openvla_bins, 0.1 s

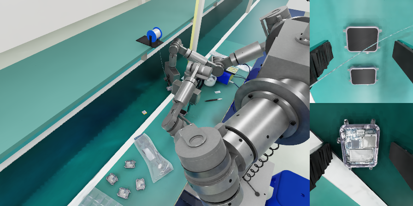R 116 -116 1372, 0 71 70, -30 -67 68, 65. L 178 25 1174, 0 70 71, 79 44 -43, 66. Camera 904, 0 -71 -71

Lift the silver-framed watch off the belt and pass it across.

128 128 128 128 128 128 158 128 128 128 128 128 128 172
